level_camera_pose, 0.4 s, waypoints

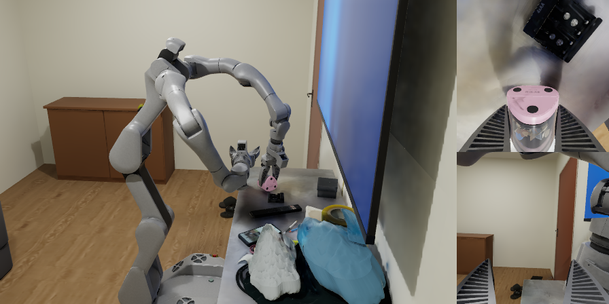R 78 637 1792, 10 0 99, 99 -3 -10, 119. L 199 849 1880, -12 97 21, -87 0 -50, 75. Base. Camera 887, 0 34 94, 100 0 0
R520659698510500599599497490119 L550712720488597521413500450075 B500500500

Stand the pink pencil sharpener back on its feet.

R520659698510500599599497490120 L549713720488597521413500450069
